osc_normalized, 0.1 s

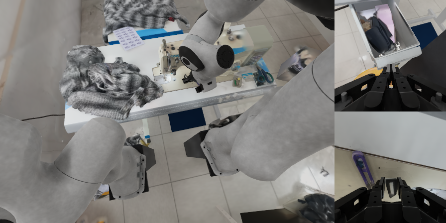R 356 -166 42, 37 10 -92, -25 97 0, 22. L 26 459 -32, 48 -36 -80, -40 -90 16, 1. Camera -6 34 660, 31 -6 -95, -20 -98 0

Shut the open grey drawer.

[-0.002, 0.003, 0.001, 0.000, 0.000, 0.000, 1.00, 0.006, 0.006, 0.033, 0.007, -0.006, 0.016, 1.00]
